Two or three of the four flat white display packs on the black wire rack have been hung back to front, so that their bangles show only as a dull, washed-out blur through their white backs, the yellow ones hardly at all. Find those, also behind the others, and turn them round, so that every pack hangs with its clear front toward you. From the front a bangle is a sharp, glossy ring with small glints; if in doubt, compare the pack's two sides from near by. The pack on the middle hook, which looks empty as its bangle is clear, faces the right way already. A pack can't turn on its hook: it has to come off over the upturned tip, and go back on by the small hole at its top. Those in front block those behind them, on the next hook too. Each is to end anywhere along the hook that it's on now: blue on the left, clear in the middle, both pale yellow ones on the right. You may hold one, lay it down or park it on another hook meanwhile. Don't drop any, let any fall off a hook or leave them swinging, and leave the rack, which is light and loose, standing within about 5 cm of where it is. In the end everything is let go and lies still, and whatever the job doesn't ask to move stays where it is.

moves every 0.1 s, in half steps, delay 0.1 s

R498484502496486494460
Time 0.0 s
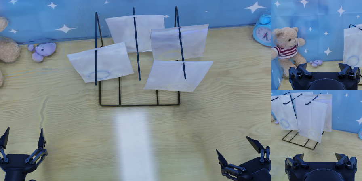C570 R562777312467558575591500540090e599709167 L425777323502528596600499498089e423755163

R496468506494470490460
R497456512495462486460
R499460512495462484466
R497458514497462484478
R495458514497464484488e563452571
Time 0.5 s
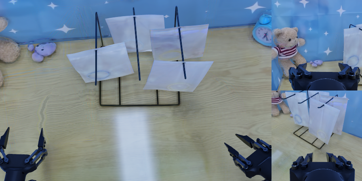C570 R560769313453565559575495566029e611703179 L425777323502528596600499498089e423755163

R495458518497464482500e561450577
R491462516495462482500
R491460520497462482500
R491456524497464482500
R489456528497464482500e542470598
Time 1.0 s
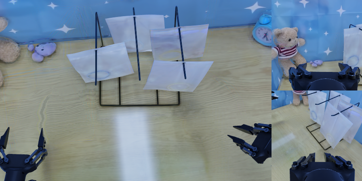C570 R558759315447574542553490584027e623695195 L425777323502528596600499498089e423755163

R485456533499464482500e537470604
R482460535499464480500
R478460539499464480500
R472460549499466478500
R468462555499466478500
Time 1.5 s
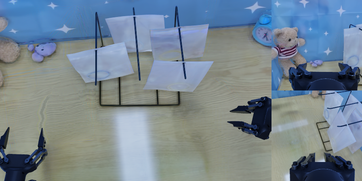C570 R556750323451584524523486596027e630691221 L425777323502528596600499498089e423755163

R459470562499468476500
R459478568499472476500
R462486546501480484500
R464492548499486484500
R465500557497488478500
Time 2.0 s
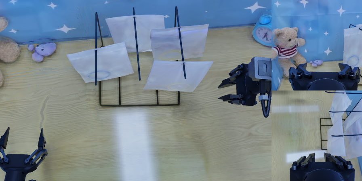C570 R549745335464593513499486599027e629691254 L425777323502528596600499498089e423755163

R459500562497486480500
R455508558495490480500
R465510563495496476500
R465510561495496476500
R476506541497496484500
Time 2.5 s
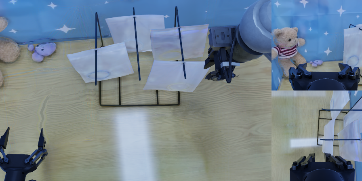C570 R542747350482598506491492599027e618683278 L425777323502528596600499498089e423755163

R481508533497498486500
R483512529497502488500e456454544
R483512527495502488500e454452540
R489506524496500490500
R489504522498500492500
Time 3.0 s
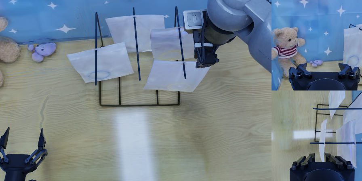C570 R538750357492600503490497599027e607672290 L425777323502528596600499498089e423755163

R491506514498500494500e469466519
R493508512498500494500e469460515
R499502514498500494500
R495502514498500494500
R493504512
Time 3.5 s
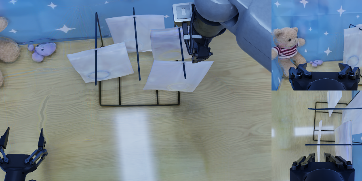C570 R536751361497600501491499600027e601666295 L425777323502528596600499498089e423755163

R494504508498500496500e472464509
R500504504e480466503
R506498504
hold
hold
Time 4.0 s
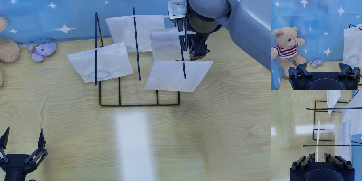C570 R535752362499600500491500600027e597662296 L425777323502528596600499498089e423755163

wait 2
R504510494
R509520488500502500500
R508542490
R504560494e492492504
R502560492e484484505
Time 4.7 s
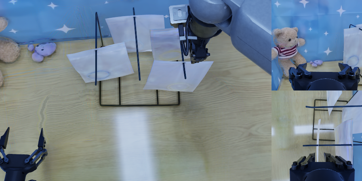C570 R536757361499600501492499600027e598663296 L425777323502528596600499498089e423755163

R508544496
R502522500500500498480
R500510498498500500480
R500504498500500500487
hold
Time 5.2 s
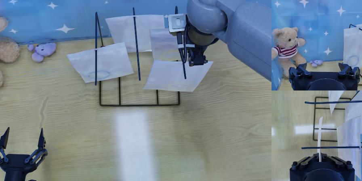C570 R536764361499600500492500600006e596661297 L425777323502528596600499498089e423755163

Re496494500
Re496492500
hold
R500498490488500499500
R501498480474500499500
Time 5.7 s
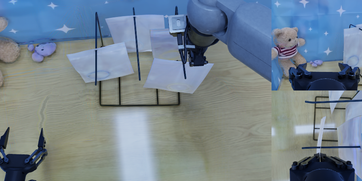C570 R536764360499600498492502600005e595660297 L425777323502528596600499498089e423755163

R501500480474500497500e447472524
R503504480480500497500e451466518
R507502480486500495500
R507498486490500496500
R500500490492500500500
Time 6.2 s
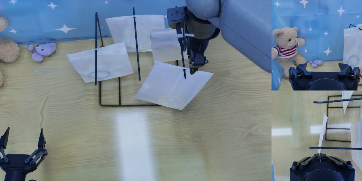C570 R537764354501598480492520598005e586656301 L425777323502528596600499498089e423755163

R500500490490500500500e462470506
R503500486486502499500e452466510
R506496492486500495500
R504494494488500495500
R502500496492500498500
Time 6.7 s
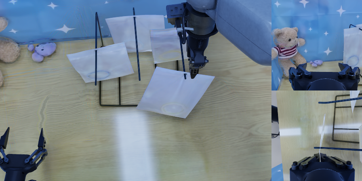C570 R537763351501595470492530595005e579652303 L425777323502528596600499498089e423755163

R500504498496500500495e466476502
R500504500500502500495e464468498
R506500500
R504498500
hold
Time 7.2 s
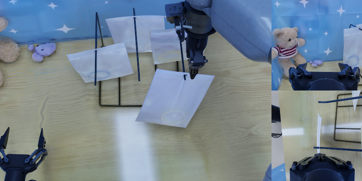C570 R537764351502595467493533594002e574649304 L425777323502528596600499498089e423755163

hold
hold
hold
hold
hold
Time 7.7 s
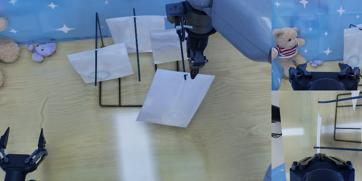C570 R537764351502595468493533594002e573648304 L425777323502528596600499498089e423755163

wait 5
R498500500
R498498500
R498498496
R498496492e478476495
R499496488e474472493
R506494490
R503494488
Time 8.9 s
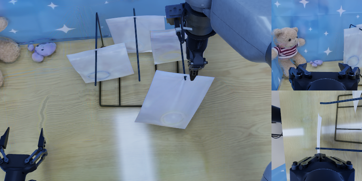C570 R536763349502595468493532594002e571645303 L425777323502528596600499498089e423755163

R501494486
R501494484e488478489
R503494486e484476489
R504496492
R500496492
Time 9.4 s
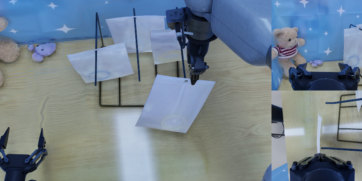C570 R537762346502595468493532594002e569641301 L425777323502528596600499498089e423755163

R500496490
R501496488
R503496488e488482491
R500496490e482482493
R504496496
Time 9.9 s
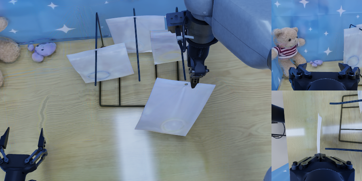C570 R537761343501595467493533594002e569639299 L425777323502528596600499498089e423755163

hold
hold
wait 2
R495502484508490502499
R489502467518480505499
R486496453520476507499
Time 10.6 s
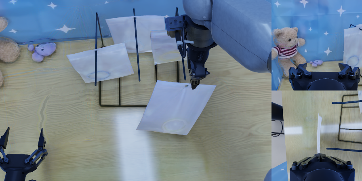C570 R537762342503596472488528595002e569636296 L425777323502528596600499498089e423755163

R484494451522476507499 Le474494501
R484496453522476507499 Le470492501
R484496451522476507499
R486496453520478507499 L516476507496514504460
R488496453520478505499 L527450515492526508460
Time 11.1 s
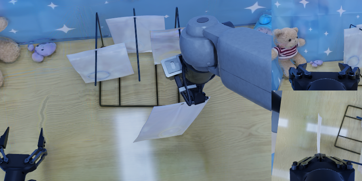C570 R532761330501600494465506594002e579628283 L427777322506531595600499494080e416755165

R493498470514486503499 L515444519498520508460
R497498484504452502499 L523446517498522508466e418496542
R502498500500414500499 L537448516490530510478e397490562
R504500500500436500499 L527448515496522510489
R504500502500438500499e524518503 L531452515498522510500
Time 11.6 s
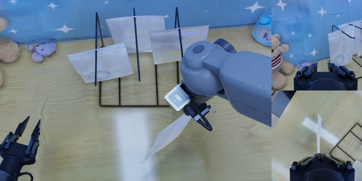C570 R531761327500600499427500568002e584626278 L433764327523537590596506473029e397753176

R502500500500414500499e532524505 L548458512492528510500e392470581
R496500500500436502499 L535458516496522508500e393456571
R496502500500436502499 L540468510496522510500
R498502502500412500499 L554470508491528512500
R498500502500436500499 L536474510493522512500e388398591
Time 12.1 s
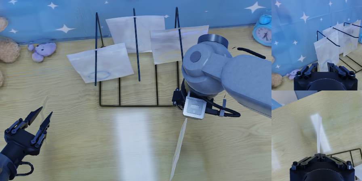C570 R532761326501600500400501502002e587629278 L446755329541544580587508451029e376743195

R496500502500436502499e544544510 L536482508493522512500e414400592
R496500502500414502499e430446489 L554482506489528512500
R492502500498438504499 L534482509493520512500
R516496497500422494499e357396476 L534486509493520512500
R526494501502402490499e407440484 L552490504489526512500
